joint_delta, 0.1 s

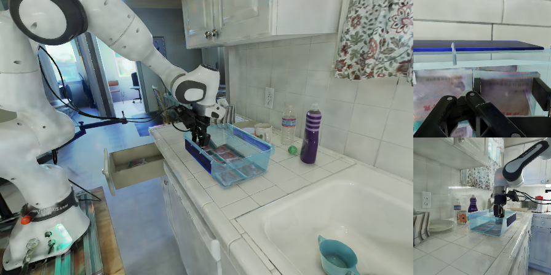R joints -54 18 53 -124 3 131 1, 535 30 65, -9 28 -96, 8 96 27, 64. Camera 156 -695 438, 47 79 -38, 84 -53 -7

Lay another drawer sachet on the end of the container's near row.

R515507484477476546516490
